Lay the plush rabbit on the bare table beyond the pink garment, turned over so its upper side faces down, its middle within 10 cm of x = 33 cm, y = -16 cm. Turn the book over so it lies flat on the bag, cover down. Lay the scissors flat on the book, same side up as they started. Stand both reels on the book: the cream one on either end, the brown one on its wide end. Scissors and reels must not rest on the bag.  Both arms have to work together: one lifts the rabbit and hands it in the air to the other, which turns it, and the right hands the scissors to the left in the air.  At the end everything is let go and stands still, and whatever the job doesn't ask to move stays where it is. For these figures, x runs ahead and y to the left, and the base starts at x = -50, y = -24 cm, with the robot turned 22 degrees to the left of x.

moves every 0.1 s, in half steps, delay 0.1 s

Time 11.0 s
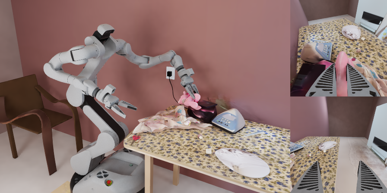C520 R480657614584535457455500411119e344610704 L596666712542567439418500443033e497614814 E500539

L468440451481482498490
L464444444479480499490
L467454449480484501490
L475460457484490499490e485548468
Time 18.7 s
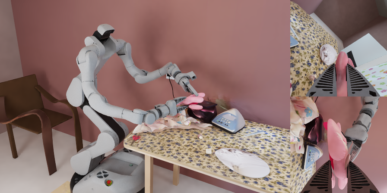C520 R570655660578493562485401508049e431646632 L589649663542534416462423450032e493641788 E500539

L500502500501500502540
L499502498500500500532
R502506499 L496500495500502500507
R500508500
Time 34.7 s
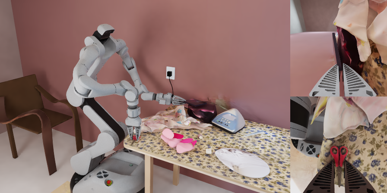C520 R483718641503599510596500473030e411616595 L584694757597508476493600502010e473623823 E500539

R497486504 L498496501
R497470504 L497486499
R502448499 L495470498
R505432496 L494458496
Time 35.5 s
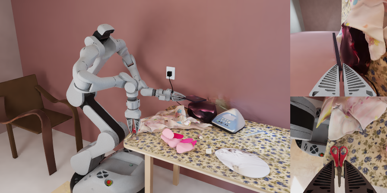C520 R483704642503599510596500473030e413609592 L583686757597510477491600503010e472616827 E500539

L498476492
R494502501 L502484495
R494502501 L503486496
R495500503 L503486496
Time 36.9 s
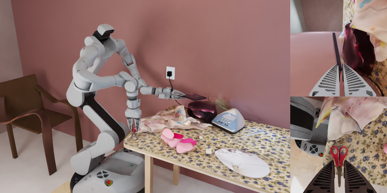C520 R482702642502599510596500473030e414608592 L583681756597508476491600499010e470614828 E500539

R520442504 L489492487454500515491
R528424507 L485490487441500521491
R539420512499496494500e543454488 L481488484435502522491
R549422519498494487500e546450489 L481492483435502522491
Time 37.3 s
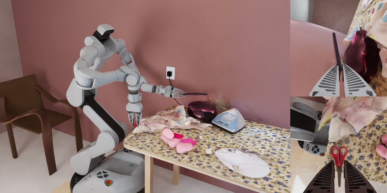C520 R485692643502599510596501473030e418604591 L583677754596510473481592467010e466612830 E500539

R572428521494488478500 L483494488438500523491
R576442528492484475500 L488492493438500523491e451512504
R579458535491480471500 L488490493437500521491e451518499
R583468540490478469500 L489488496435498522491
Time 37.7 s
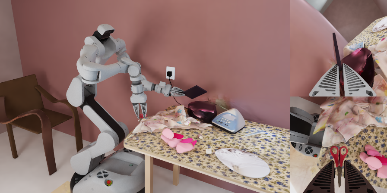C520 R497679649514599507597487482030e426598590 L580674750594511467468563430010e458612832 E500539

R582472543492478469500e541484507 L493486495437500521491
R583472544491478467500e534484506 L492484493436500519491
R583468544491476467500 L496490495437498521491
R583470544491476467500 L497492495438498523491
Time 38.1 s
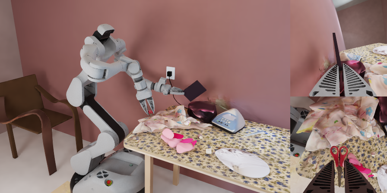C520 R512674657534594505594466498030e434596592 L578671747592510462461518410010e451616831 E500539

R580472546492476469500 L500500496439500525491
R581470548492476469500 L503508496440500527491e478524486
R582470547491476467500 L504514498440500528491e478524486
R582470547491476467500 L507516501440498528491
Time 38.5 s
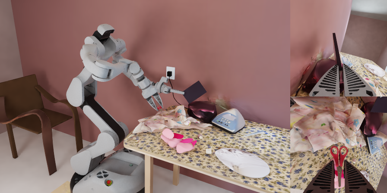C520 R528670665553585506583447515030e439596593 L578671745590510458463469413010e448620829 E500539

R573472542492480470500e513514509 L506518499442500528491
R566476537494482474500e509518509 L508518498442500528491
R537494527495486485500 L507518501443500529491
R525494519497492490500 L506518499443502529491
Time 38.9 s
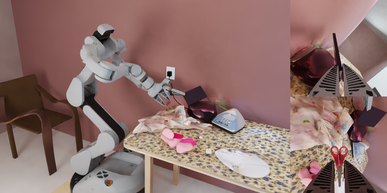C520 R541665672567574510569433529030e442597595 L580674745588510454474427436010e445623827 E500539

R517492512499496494500 L505520497440502528491
R510494506 L505520497440500528491e492522484
R506496504 L509522500443500529491
R506496504 L509524500440500528491
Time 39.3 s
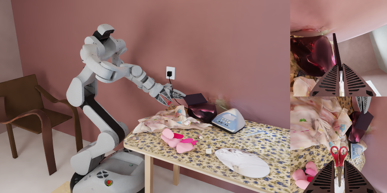C520 R543665674569572511567432530030e442598595 L581678744586508449493404474010e445626825 E500539

R505496502 L507542505464500517491
R502498504 L507560510486500507491
Re494512501 L506556508493500499491
Re494514501 L506542508496498495491
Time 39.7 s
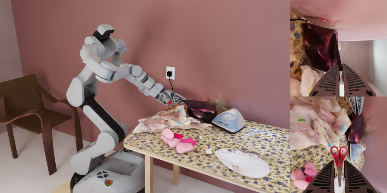C520 R544664674570571511566431531030e442598596 L581687744585505447504400497010e448631821 E500539

L504532505497498495491
R501498497 L502526504497500493491
R502496499 L501518502
R502498499 L502514504e502514486
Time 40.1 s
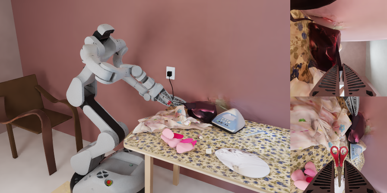C520 R543665674569571511566431531030e442599596 L582693744585500447500400500010e452635817 E500539

L498508501
L499506503
L499506503
L499506503
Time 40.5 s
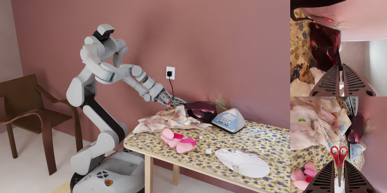C520 R544664674569571511566431531030e441600596 L582693744585499447499400500010e452636816 E500539

L499506503
L499504503
L499504503
hold
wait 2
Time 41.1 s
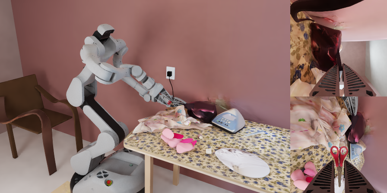C520 R544664674569571511566431531030e441600596 L582694745585500447499400500010e452636816 E500539

hold
L500500500499500498521
L500500500499500498521
L499498498500500500517
hold
L499496498
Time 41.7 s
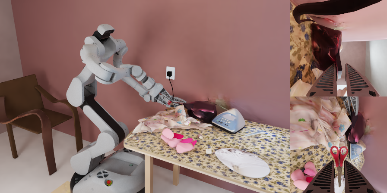C520 R544664674569571511566431531030e441600596 L582694745585500447499400499029e452636816 E500539

hold
hold
L488496508
L476496514
L456496528
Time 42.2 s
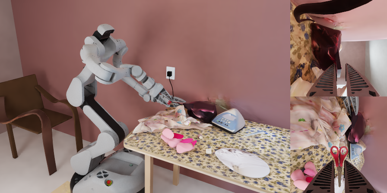C520 R544664674569571511566431531030e441600596 L581694745585499447499400500029e450635817 E500539

L442494537
L429464532
L424432521
L423424497513502489500
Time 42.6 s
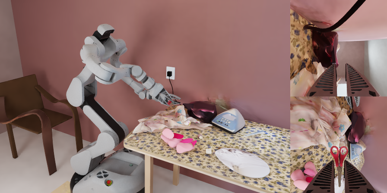C520 R544664674569571511566431531030e441600596 L568685751585498447497400499029e440628822 E500539

L425428478527506478500
L446452466537508467509e455486499
L462478458543508460509e477510484
L473486457543506460509
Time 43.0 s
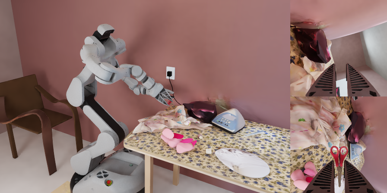C520 R544664674569571511566431531030e441600596 L555675743580494441474407475036e430623824 E500539

L477484460543508460506
L476484458544508457508
L476488458546508456506
L478490459545508459507
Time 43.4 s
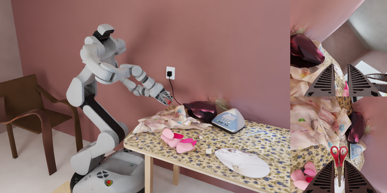C520 R544664674569571511566431531030e441600596 L549671733573490432445433451045e430625823 E500539

L478490459545508459506
L476490458545508459508
L476490458545508459506e494502496
L474486455545508459508e492498497
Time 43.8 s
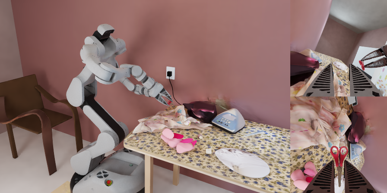C520 R544664674569571511566431531030e441600596 L542670723565493424426472439054e431626823 E500539

L479480457542508458506
L475480457542510458508
L475482457545510459506
L474482455545508459507
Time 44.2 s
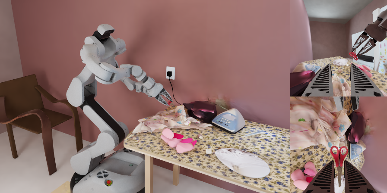C520 R544664674569571511566431531030e441600596 L537667713558500419420517443062e429624823 E500539

L474486455545508459506
L475484457545508459508
L475484457545508459506
L490490447535508468506
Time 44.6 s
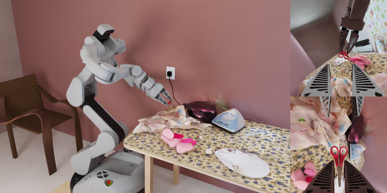C520 R544664674569571511566431531030e441600596 L532665705554509416427554459070e427622824 E500539

L509494440526506475500
L521494450511502486500
L526494466
L516498483
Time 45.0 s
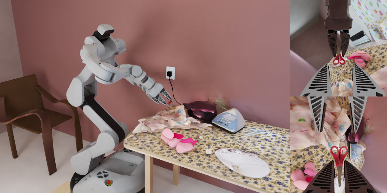C520 R544664674569571511566431531030e441600596 L532664694553514416434569471074e429625823 E500539

L509500496
L504504503
L503504501
L503504501
L503504501
L501504502
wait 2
L508506489
L518508478
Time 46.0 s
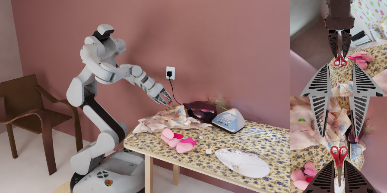C520 R544664674569571511566431531030e441600596 L534664692553514416435570470074e431627821 E500539

L530506466
L535506457
L534502459
L531500467
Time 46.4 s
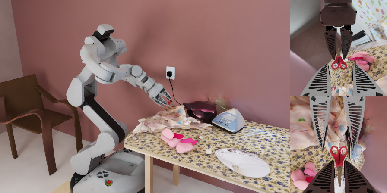C520 R544664674569571511566431531030e441600596 L538666685553514416434569470074e436633818 E500539

L521500479
L514500487
L506500495500498500495
L504500498500498500495
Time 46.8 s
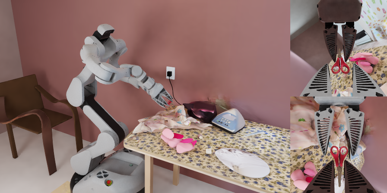C520 R544664674569571511566431531030e441600596 L542667681553514416435570470073e440637814 E500539

L500498500500500500492
L500496500500500500492
L500496500500500500492
L500494500499500498492
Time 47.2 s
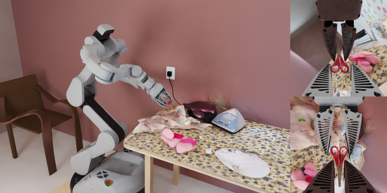C520 R544664674569571511566431531030e441600596 L542667681554515417435569470060e440637814 E500539

L499494498499500498492
L499496498500500500492
L499496498500500500492
L499496498498500501495
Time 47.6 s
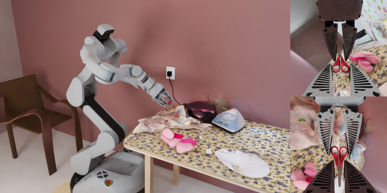C520 R544665674569571511566431531030e441600596 L542667681554515417435570470055e440637814 E500539

L499498498497500499506
hold
hold
hold
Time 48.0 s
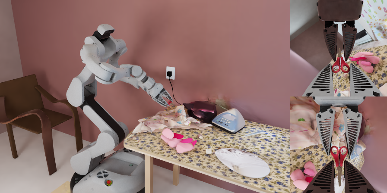C520 R544664674570571511565431531030e441600596 L542667681554514417435570469055e439637814 E500539

hold
R498500501500500500531
R498500501500500500531
R500500500500500500518 L504504503
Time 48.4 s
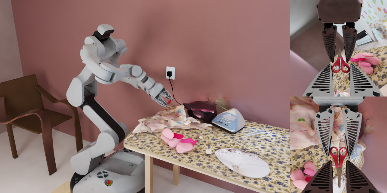C520 R544664674570571511565431531049e441600596 L542666680553513416435570469055e439637814 E500539

L504504505
L504504505
L504504503
L502502504
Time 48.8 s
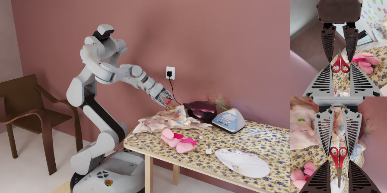C520 R544664674570571511565431531059e441600596 L542666680554513417435570469055e439637814 E500539

hold
hold
R486486498
R471474496
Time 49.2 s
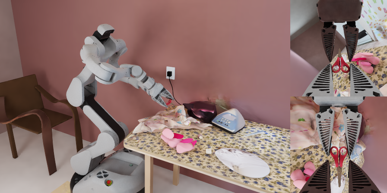C520 R542664674569571511566431531059e441598595 L542667681554513417435570469055e439636815 E500539

R457462470489498501500 L496498520
R443456445477496502500 L491496537
R456472408458494505500 L486492564497496504500
R472496381441492506500e509414491 L489490587495490507500
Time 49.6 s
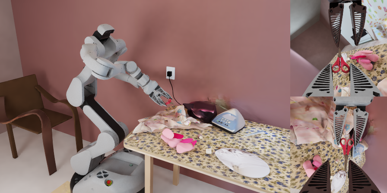C520 R532660666567575504567438540059e438590592 L542667687555514418435570469055e436634816 E500539

R480502374436484506500e504412494 L516500585486472518500
R479510377438478510500 L546510573478456528500
R484506383442468514500 L564512569475448532500
R483512391450460520500e442410490 L568510567477448531500
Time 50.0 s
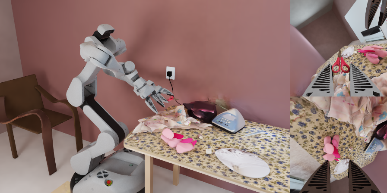C520 R523666639560577478562473574059e433571590 L551668706574516434437553443055e424631814 E500539

R487512400458454524500e428412492 L568506567476448529500
R491508407465450528500 L570504568474448528500
R488512410470450530500 L572504567474446528500
R487514413471450532500 L571502566475446527500
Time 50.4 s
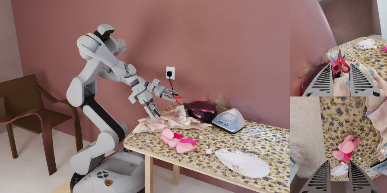C520 R519671620552583478532505595059e423557589 L565672722589526463456530415055e417639798 E500539

R486516416473448531500e488466508 L571500566474448528500
R484520415474444530500e493484503 L573498565474448528500
R477528420481442529500 L574504558474448525500
R478530422486440527500 L574510553475450523500e600550379
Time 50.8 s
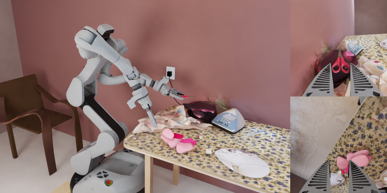C520 R515677605542589484488523597059e420551590 L578675737591541493488509401055e423649777 E500539

R481528427493438523500e481516493 L559532536483462515500e578530427
R481528432499438521500e479534488 L545548512491476504500
R474536437504440522496 L530556503496484502500
R473540440506440522500 L519552498498490501500
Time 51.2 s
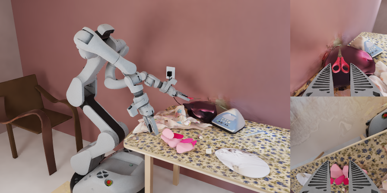C520 R513682594533594497447521582058e419552589 L587683743588548508508501400055e434654764 E500539

R484536443507438519495e523546491 L512538497e516504532
R482536444508438521500e533568491 L505528497e515504550
R479540450507446519500 L504514498
R478540458506452517500 L500512496
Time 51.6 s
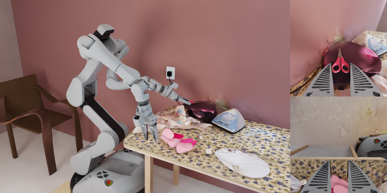C520 R509688582517598513414508550053e424560588 L589691744587548511512501401055e437655767 E500539

R487528473503466512500 L499506494e507500528
R491522482502478508500 L499502494e512500534
R497510493500488504500
R499506498
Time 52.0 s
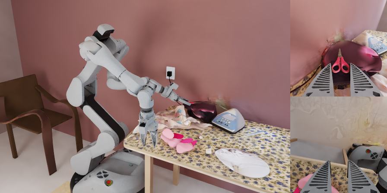C520 R507692576505598518404500530053e432568589 L589691744587548511512501401055e438655771 E500539

L499502494
hold
hold
hold
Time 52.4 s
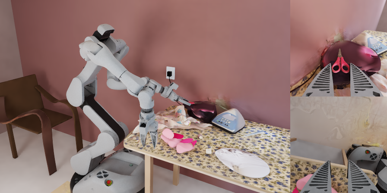C520 R507693576505598518404500529053e432569589 L589692743587548510511501401055e438655772 E500539

hold
hold
hold
L500502500499500498514
L500500500500500500513
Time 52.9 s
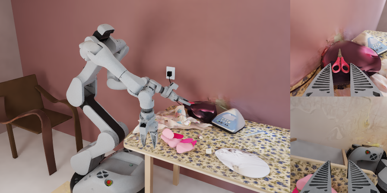C520 R507693576505598518404500529053e432569589 L589692743587547510511501401057e438655772 E500539

L499502498500500500508
hold
hold
hold
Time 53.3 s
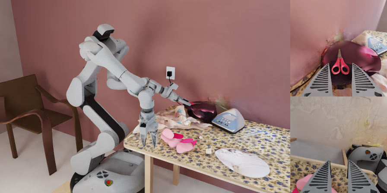C520 R507693576505598518404500529053e432569589 L589692743588547510511501401066e438655772 E500539

L496488500
L489474501
L480448501499502498500
L475430499499504498500e493496528
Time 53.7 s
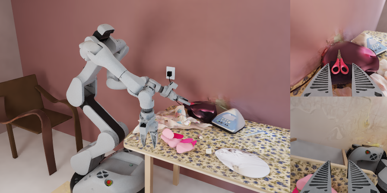C520 R507693576505598518404500529053e432569589 L587689742587547510511501401066e437654774 E500539

L469428490497526488500e468478591
L467426487499546479500
L460438495500552476500
L461444488498554477500
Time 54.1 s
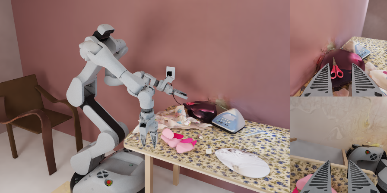C520 R507693576505598518404500529053e432569589 L581673739592537483483497401066e429646793 E500539

L448450479498554477500
L435458467499556479500
L414478455498550486500
L401488441498544492500
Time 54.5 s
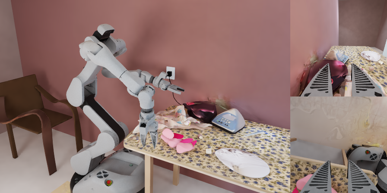C520 R507693576505598518404500529053e432569589 L570664732584523451450499413066e421633811 E500539

L395496437500538496500
L396500436501532497500
L396504435499530498500
L395500433501530497500
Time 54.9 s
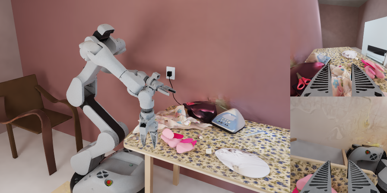C520 R507693576505598518404500529053e432569589 L549663718569520430429499430066e417623818 E500539

L395500433501530497500
L393496429498532496500
L405494437498528496500
L419500446501524497500
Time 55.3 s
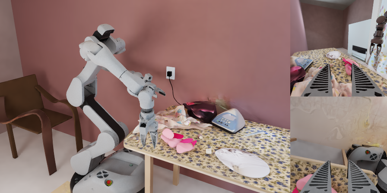C520 R507693576505598518404500529053e432569589 L525663703550518415414500449066e416618821 E500539

L442500463501516497500
L465496477501510497500
L483496488
L493494495
